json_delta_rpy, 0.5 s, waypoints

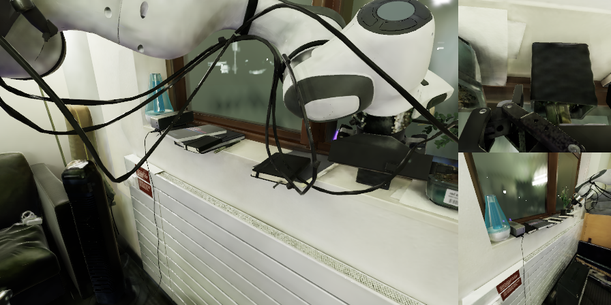R 763 -385 55, 66 8 -74, -12 99 1, 88. Camera 191 -484 264, 69 63 -35, 67 -74 -2

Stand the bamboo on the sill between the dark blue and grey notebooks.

{"arm": {"position": {"x": 15.3, "y": -0.3, "z": -8.6}, "rotation": {"roll": -0.1, "pitch": -0.1, "yaw": -0.3}}}
